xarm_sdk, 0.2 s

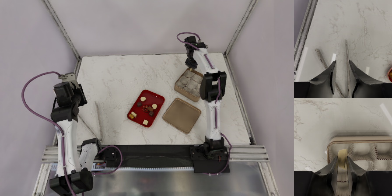R 534 -270 101, 41 -34 -85, -62 -78 1, 16. L 237 365 234, 79 20 -58, 25 -97 0, 23. Camera -190 -5 945, 50 4 -86, 0 -100 -4
right.set_servo_cartesian([533.6, -270.1, 101.4, 179.0, -31.9, -37.8])
right.set_gripper_position(154)
left.set_servo_cartesian([237.1, 365.1, 233.6, 179.6, -54.2, 15.1])
left.set_gripper_position(225)

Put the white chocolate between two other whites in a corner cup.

right.set_servo_cartesian([539.4, -267.2, 105.8, 181.2, -33.4, -38.1])
right.set_gripper_position(3)
left.set_servo_cartesian([237.1, 365.1, 233.7, 179.6, -54.3, 15.1])
left.set_gripper_position(229)
